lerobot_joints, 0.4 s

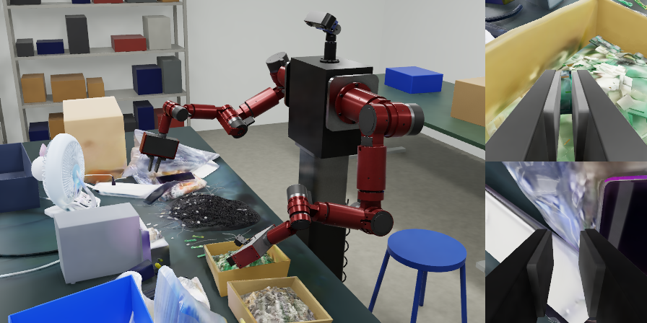R joints 154 -89 63 42 20 -84 -74, 589 -426 87, 31 0 -95, -95 -1 -31, 18. L joints -95 -77 94 -103 -47 68 43, 499 371 65, 51 -58 -64, -75 -66 0, 7. Camera 945 1676 884, -32 -88 -34, -94 34 0
{"right_j1.pos": 153.8, "right_j2.pos": -88.9, "right_j3.pos": 62.6, "right_j4.pos": 41.6, "right_j5.pos": 20.2, "right_j6.pos": -84.0, "right_j7.pos": -73.9, "right_grip.pos": 23, "left_j1.pos": -94.5, "left_j2.pos": -77.0, "left_j3.pos": 94.1, "left_j4.pos": -102.6, "left_j5.pos": -46.9, "left_j6.pos": 68.0, "left_j7.pos": 43.5, "left_grip.pos": 9}

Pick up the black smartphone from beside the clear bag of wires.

{"right_j1.pos": 151.8, "right_j2.pos": -89.0, "right_j3.pos": 62.4, "right_j4.pos": 37.6, "right_j5.pos": 19.9, "right_j6.pos": -78.2, "right_j7.pos": -75.0, "right_grip.pos": 0, "left_j1.pos": -94.5, "left_j2.pos": -77.0, "left_j3.pos": 94.1, "left_j4.pos": -102.6, "left_j5.pos": -46.9, "left_j6.pos": 68.0, "left_j7.pos": 43.5, "left_grip.pos": 26}
